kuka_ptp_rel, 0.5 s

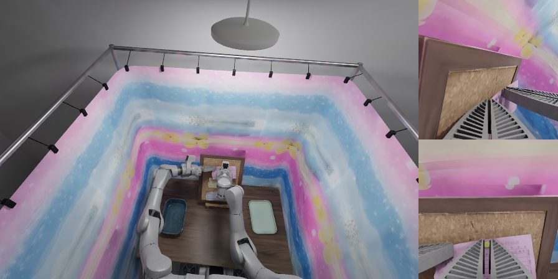R joints -44 24 -17 -102 25 -77 -55, 688 -2 363, 78 -5 -62, -4 -100 2, 8. L joints 27 29 20 -59 -39 49 -57, 693 67 348, 38 -87 -31, -64 -49 59, 1. Camera -47 70 1460, 66 4 -75, 9 -100 3

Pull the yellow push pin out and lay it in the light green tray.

R: PTP_REL {A1 -4.31, A2 -2.59, A3 -3.85, A4 -5.36, A5 -0.56, A6 2.21, A7 0.46}
R: GRIP(6.2)
L: PTP_REL {A1 0.02, A2 0.01, A3 0.00, A4 0.00, A5 0.00, A6 0.05, A7 0.04}
L: GRIP(0.0)
